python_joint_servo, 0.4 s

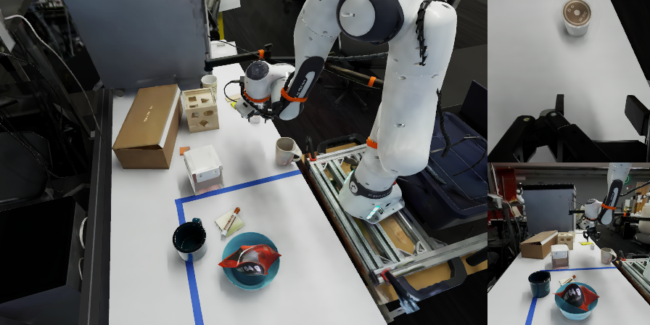R joints -33 14 -28 -143 -49 165 -81, 229 -455 121, -15 -37 -92, -93 38 0, 65. Camera 529 366 871, -18 -62 -76, -96 28 0
arm.servo_j([-0.580, 0.239, -0.492, -2.497, -0.862, 2.878, -1.411])
arm.gripper.move(0.065)

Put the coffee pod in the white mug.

arm.servo_j([-0.673, 0.386, -0.460, -2.366, -0.775, 2.928, -1.514])
arm.gripper.move(0.066)
